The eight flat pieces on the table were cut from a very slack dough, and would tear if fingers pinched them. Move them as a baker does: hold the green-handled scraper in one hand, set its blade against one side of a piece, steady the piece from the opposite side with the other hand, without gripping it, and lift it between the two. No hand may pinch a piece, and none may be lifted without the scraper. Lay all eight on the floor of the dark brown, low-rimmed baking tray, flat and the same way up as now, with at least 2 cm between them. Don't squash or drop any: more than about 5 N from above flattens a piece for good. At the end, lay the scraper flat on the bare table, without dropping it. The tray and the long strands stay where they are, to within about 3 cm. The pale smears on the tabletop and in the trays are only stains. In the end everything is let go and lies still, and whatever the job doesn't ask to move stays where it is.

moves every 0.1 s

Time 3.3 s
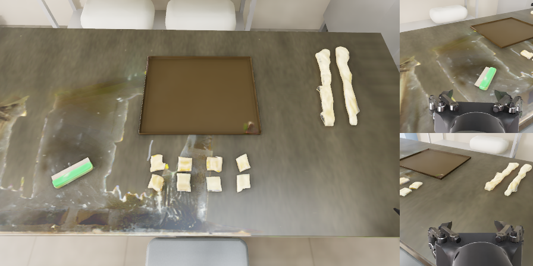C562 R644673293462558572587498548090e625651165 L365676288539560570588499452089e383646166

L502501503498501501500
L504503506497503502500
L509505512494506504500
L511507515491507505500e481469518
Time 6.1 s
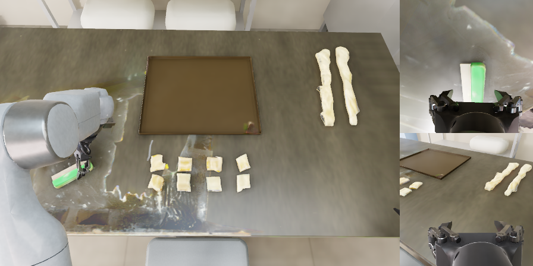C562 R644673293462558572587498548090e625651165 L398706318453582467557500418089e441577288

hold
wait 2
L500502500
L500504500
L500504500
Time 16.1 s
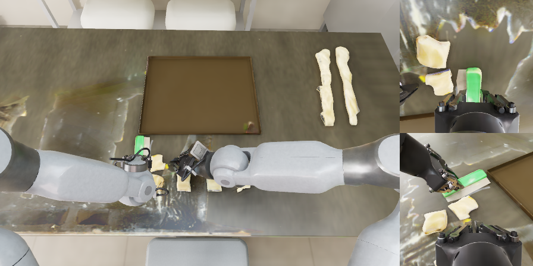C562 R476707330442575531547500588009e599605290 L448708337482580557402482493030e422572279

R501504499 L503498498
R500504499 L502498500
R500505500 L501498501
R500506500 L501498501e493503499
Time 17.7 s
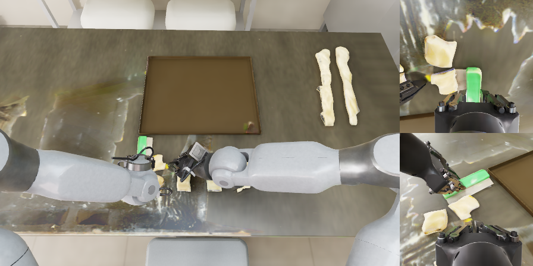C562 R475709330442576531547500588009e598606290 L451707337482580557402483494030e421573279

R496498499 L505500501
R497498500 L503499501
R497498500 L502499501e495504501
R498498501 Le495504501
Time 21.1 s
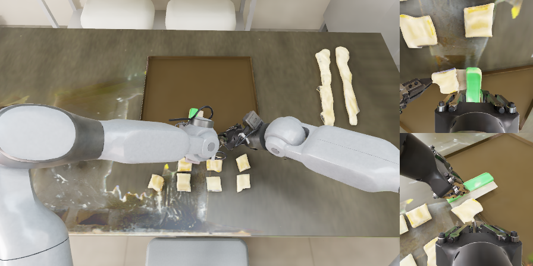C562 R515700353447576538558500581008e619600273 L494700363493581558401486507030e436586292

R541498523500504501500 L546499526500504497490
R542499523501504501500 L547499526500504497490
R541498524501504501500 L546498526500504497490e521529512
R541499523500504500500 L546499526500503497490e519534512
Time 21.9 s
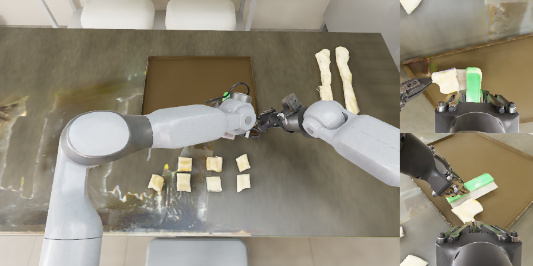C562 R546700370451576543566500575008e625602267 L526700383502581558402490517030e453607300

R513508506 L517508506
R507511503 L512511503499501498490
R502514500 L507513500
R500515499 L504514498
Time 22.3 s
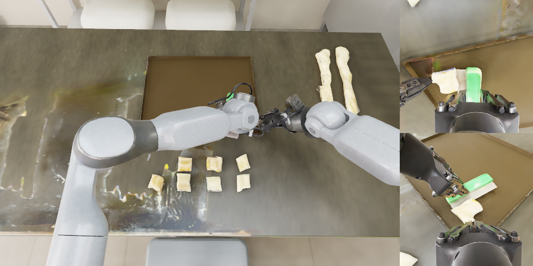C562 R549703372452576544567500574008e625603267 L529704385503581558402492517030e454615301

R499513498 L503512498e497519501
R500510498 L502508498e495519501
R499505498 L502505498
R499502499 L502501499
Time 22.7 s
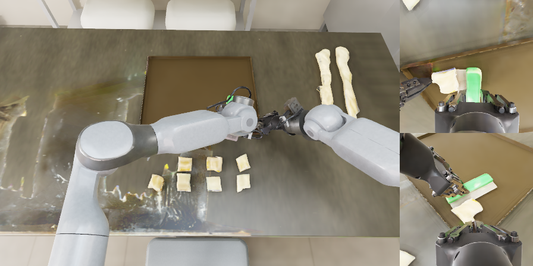C562 R549707372452576543567500574008e624604268 L530707384504582558402492517030e452621302

hold
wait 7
R501502499 L499501500
R502503499 L497502500
R505502498 L491502501
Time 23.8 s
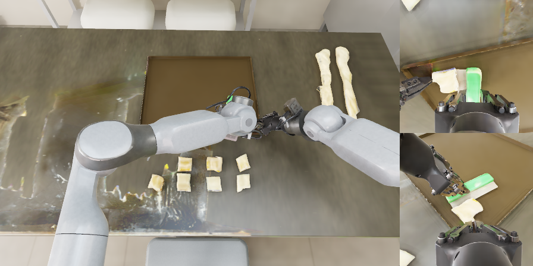C562 R549707371451576543566500575008e624605268 L530708384505582558402493518030e452621302

R508501498 L486502502e486509500
R508500499 L487501503e489509500
R506500501 L491503502
R504499501 L495501502
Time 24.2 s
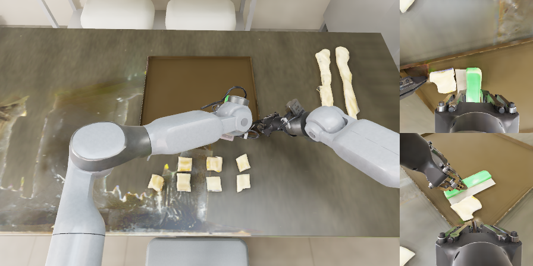C562 R550708371451576543566500575008e625605268 L528708384505582557402493518030e449623302

R504500501 L495501502
R504500501 L495501502
R504500501 L495501502
R504500501 L496501502
R502500501 L497501501
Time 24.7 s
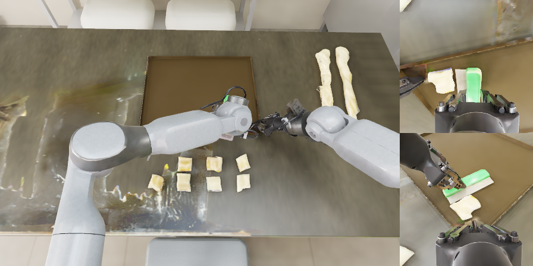C562 R551708371451576543566500575008e625605267 L527708385504582558402493518030e448623302

R501499500 L498501501
hold
hold
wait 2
R500496500 L501496499
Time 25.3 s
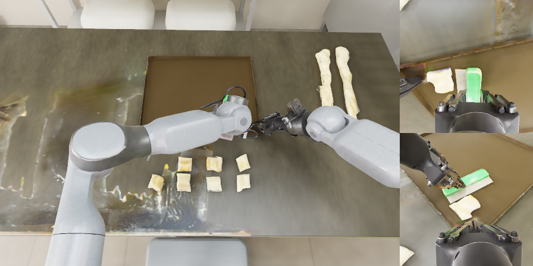C562 R551707371451576543566500575008e625604267 L526708385504582558402492518030e448623302

R500491500 L502491499
R499486500 L504485499
R498483500 L505480499
R493485497 L500483495e491501500
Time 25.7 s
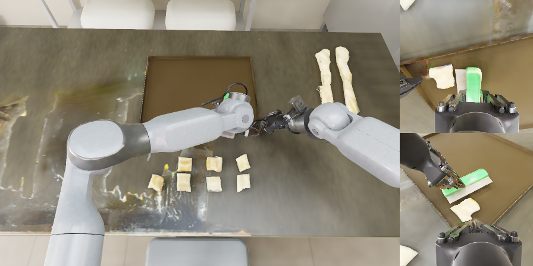C562 R551703370452577543567500575008e626603266 L526703384503582558402492517030e447622302

R488488494 L494487492e485504499
R479494485 L483495482
R471496479501501501500 L476497475501501501490
R458498468 L465497466
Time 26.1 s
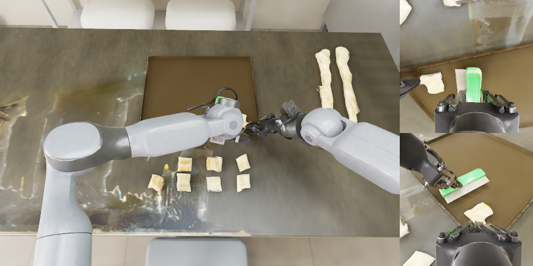C562 R544701366452576544568500574008e627602264 L518702379502582558402491516030e438622301

R451498461 L459497459501503501490
R446498457500500501500 L453497455501503502490
R445498457 L454497453500503502490
R442499455 L455497453500503502490
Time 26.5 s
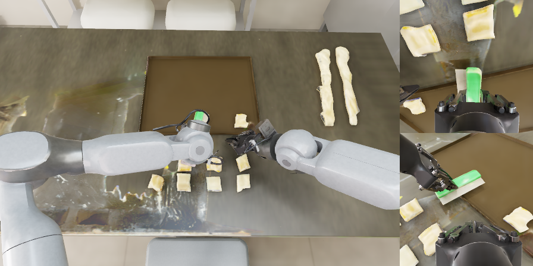C562 R523701349453575546570499572008e625602266 L495701360501581558402488518030e413619292

R443500455499499500500 L453497455501503502490
R443501455 L453498454501503501490
R442501454 L452498453501502501490
R443503454499499500500 L452497453500502502490e454490458
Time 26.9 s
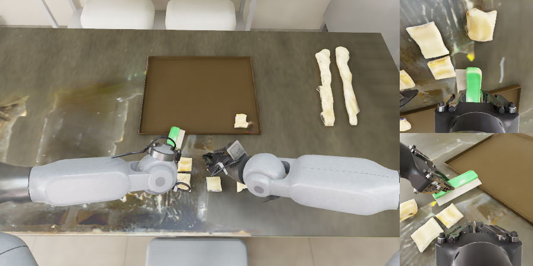C562 R502700333454576547571500570008e615601276 L473701342500581559403485520030e392618278

R443503454 L453498454500503502490e455490452
R448504456 L458497460
R453504460500498500500 L463499462
R462503468 L472498471501501501490
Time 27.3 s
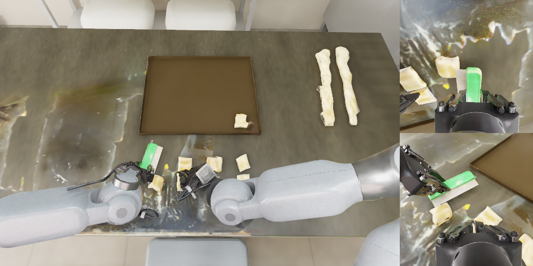C562 R484701318455575547572500570008e600602288 L455701327499581559404483522030e376617258

R467503472 L477498477
R479501483 L486498485
R486501487 L492498491
R493501494 L498497496
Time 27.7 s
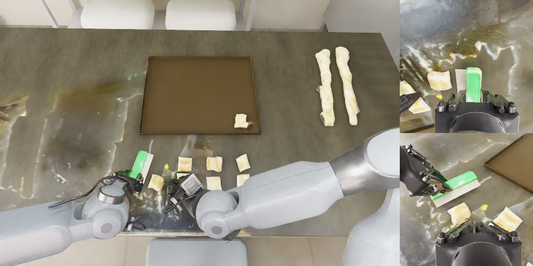C562 R477702312454576547571500571008e592603292 L449702321498581559404482522030e371618248

R496501496 L501497499
R498500499 L502497501
L502497501
L502497501
L502497501
L501498501
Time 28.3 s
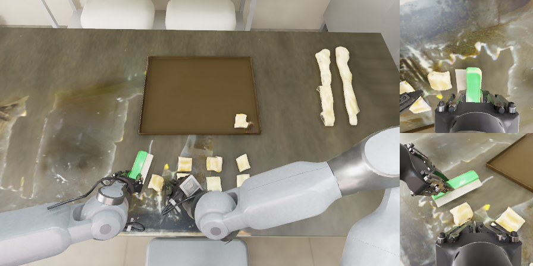C562 R476702312454576546571500571008e591603293 L449701321499580559404482522030e371618247

L501499501
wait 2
R500503500 L502503501500501500490
R500507500500501500500 L503506501
R500512499 L502512499
R500514498500501500500 L502515499499501500490
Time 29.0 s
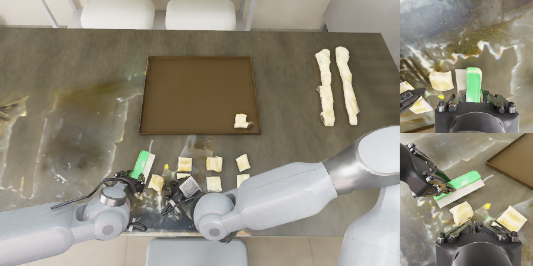C562 R476704312454575547571500570008e590604294 L451702321500580560404482523030e371619249

R500513499 L505515498
R499512499 L506512498
R498507501 L507508498
R497503501 L506504498
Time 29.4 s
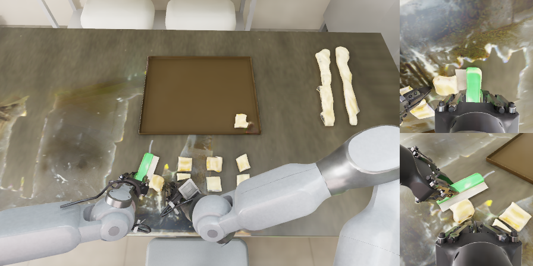C562 R475708312454575547572500569008e588607295 L454707321500580560404483524030e373619253

R497500501 L506503497
R497500500 L506502497
R498500500 L505502497
R498500500 L503501498
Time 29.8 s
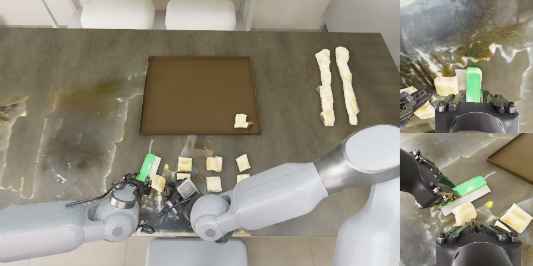C562 R474708312454575547572500569008e587607295 L455707320500580560404482523030e375619256

L502502498
L502502498
L502502498
L502501498
L502501498
L502501498
L502501498
L502501498
R499497500 L502498498
R499494500 L502495498
R499489500 L502490499
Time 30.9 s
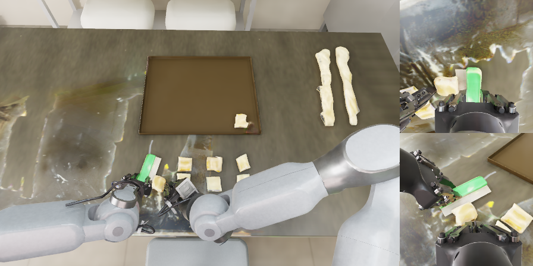C562 R474707312455576547572500570008e587606295 L455706320499581559404482523030e375619256

R498484502 L502485500
R501482506 L505483504501501500490
R505482510 L508483508
R511486518500501501500 L514487516501502499490
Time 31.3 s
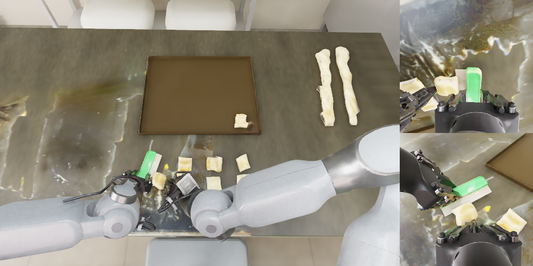C562 R475702314455576546571500570008e590603293 L457701322500581559405482524030e376617258

R515490524 L517491523
R521493533501503501500 L523495531500501498490
R525495538 L527497537
R528496542 L530498541501502498490
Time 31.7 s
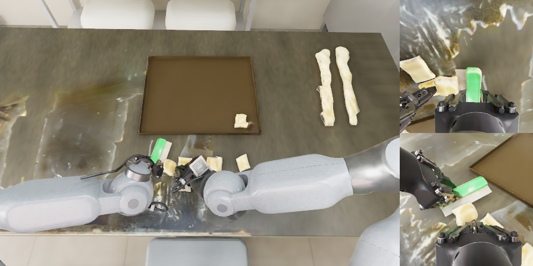C562 R484701326456576547572500569007e599601288 L466700334501581559405483525030e384615268

R530497544500502501500 L532498542500502497490
R531497544 L532498542
R531496545501503501500 L533497543500501498490
R531497544501503500500 L533498543500502498490
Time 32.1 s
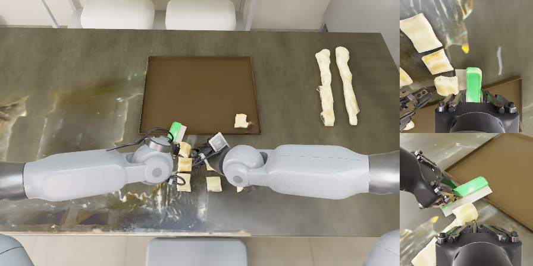C562 R496701342456576547574500568007e608601283 L478700351504581558405485527030e395614280

R531497544 L533498543500502497490
R531497544501503501500e513505491 L532498542
R531497543501503501500e511505493 L532498541500501498490
R531498543 L532499541500501498490
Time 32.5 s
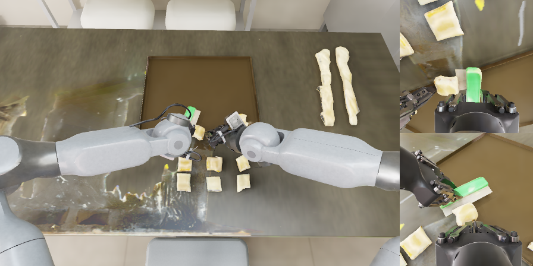C562 R508701359457576548575500566007e612603280 L490700368507581558405487529030e408615290

R531498544500502501500 L532499542500501497490
R531498543 L532499542
R531498543501503500500 L532498542499501498490e540497516
R531498543501503500500 L532499541e542497515
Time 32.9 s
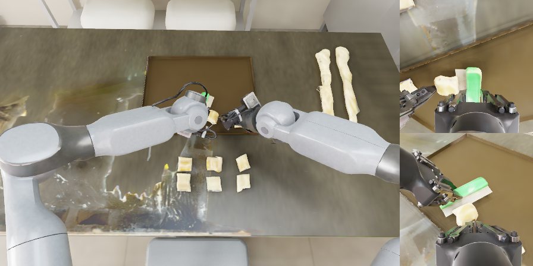C562 R520700376458576549576500565007e612603280 L503700385510581557406489531030e423616297

R529498543 L530498542500501498490
R526499538e489496507 L527499537
R522499533501502500500e487495508 L524500531499500498490
R518499527 L519499525
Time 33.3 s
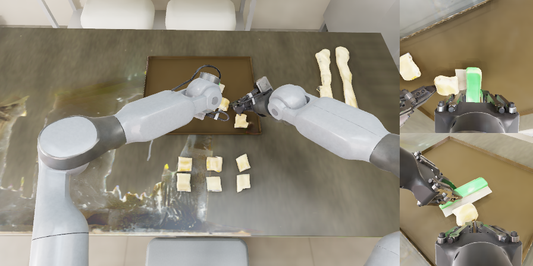C562 R531700390459576550577500563007e609603283 L513700399512581557406491532030e438618300

R514499522 L515500521
R509506514 L511506513500501499490
R505510509 L507510508e513501501
R502513504 L503514502e509501501
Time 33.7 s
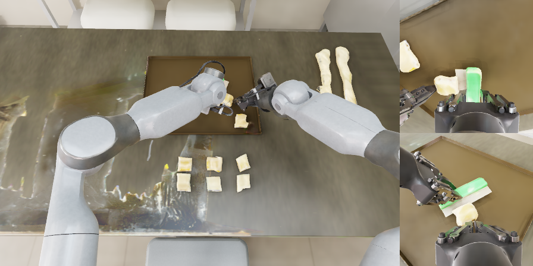C562 R534703395459576551578500563007e607605285 L517703405513581557406492533030e445619301

R500513502 L502513500
R500511501e495500504 L501511499
R501509500e495498503 L501509499
R503504500 L499504500
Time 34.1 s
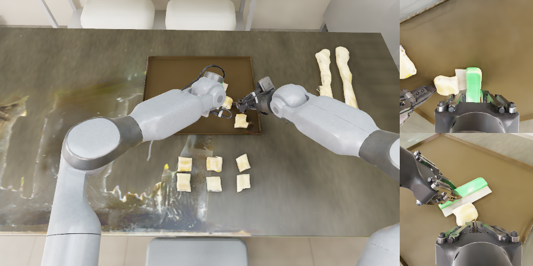C562 R534707395459576551578500563007e605606286 L516707405513581557406492533030e446621302

R504502500 L497502501
R507501499 L492502503
R510501497 L486502505
R509500498 L487501505
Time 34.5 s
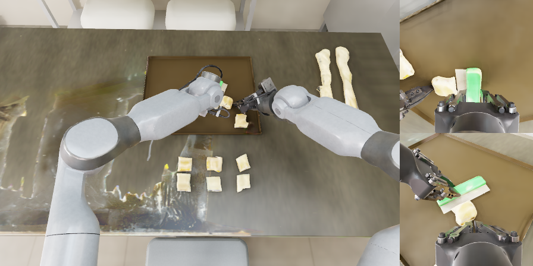C562 R535708395459576551577500563007e606606285 L515708405514581556406493534030e445621302

R506500499 L490500504
R503500500 L493500502
R503501499 L493500502
R503501499 L493500502
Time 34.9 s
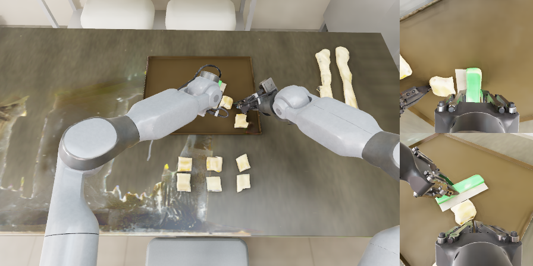C562 R536707394459576551578500563007e606606285 L514708405514581556406493534030e444621301

R503501500 L494500502
R502500501 L496500502
L498500501
hold
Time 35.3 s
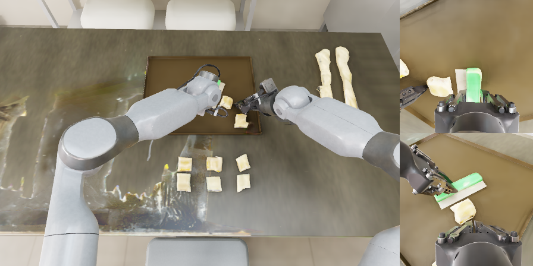C562 R536708394459576551578500563007e607605285 L513708406513581557406492533030e444621301

hold
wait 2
R501495500 L501496500
R501491500 L502491499
R499486499 L504485498
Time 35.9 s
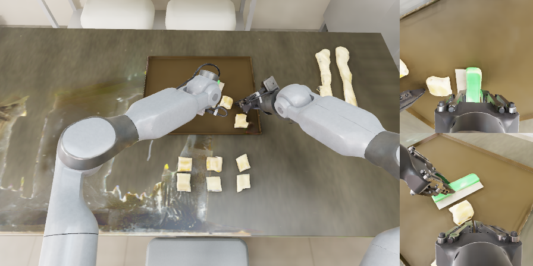C562 R537705395459576551578499563007e607604284 L513706406513582556406492533030e443620301

R497484498 L507481498
R494486494 L503484494
R492489490500499501500 L498488490500499500490
R486495479499497501500 L491493480500497500490
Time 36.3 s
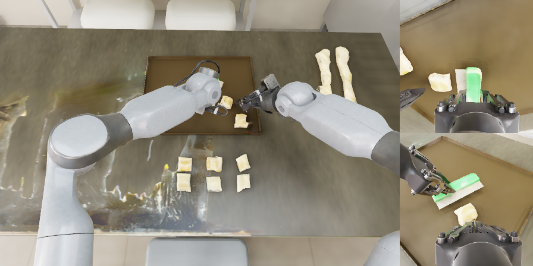C562 R535701391459576551577500564007e609602282 L511702402511582557405491531030e439617301

R482498472499496501500 L489495471501497500490
R476500460500494500500 L482498458500496501490
R473500453500493500500 L479498449500496501490
R469500447499492501500 L478498445500496501490
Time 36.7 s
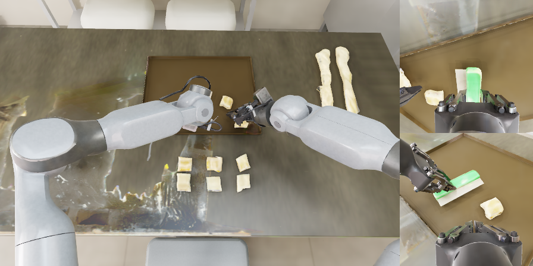C562 R527701378456576548573500569007e612599279 L501701389505581558403489523030e428614298

R470499448500492501500 L476499444500496502490
R470500447500493500500 L476499444500496502490
R470500446499493500500 L475499444500495501490
R468500445499492501500 L474499444500495501490
